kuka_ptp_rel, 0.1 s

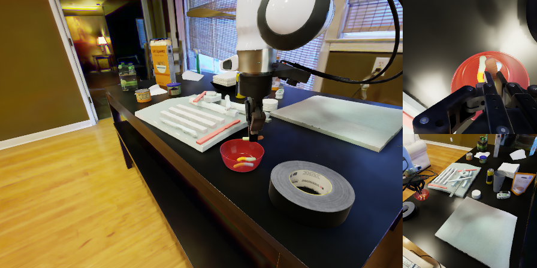R joints 9 20 4 -138 -4 157 -32, 466 118 86, -3 0 -100, -76 66 2, 9. Camera 180 503 337, 71 -53 -46, -62 -78 -6

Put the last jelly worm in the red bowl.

PTP_REL {A1 0.53, A2 1.01, A3 -0.07, A4 0.42, A5 -0.30, A6 0.60, A7 0.88}
GRIP(0.5)
